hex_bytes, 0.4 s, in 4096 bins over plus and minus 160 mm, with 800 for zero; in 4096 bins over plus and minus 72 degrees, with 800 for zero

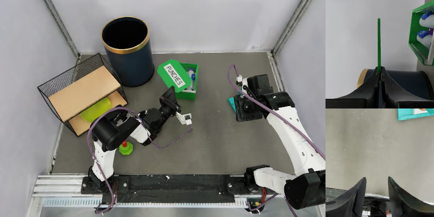R 297 787 392, -7 90 42, 99 0 16, 37. L 24 795 534, 62 -12 78, 3 99 12, 4. Camera 965, -3 87 48, 100 3 0

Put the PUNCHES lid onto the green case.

8008008008008008009318A59978C578B8897DBFFF
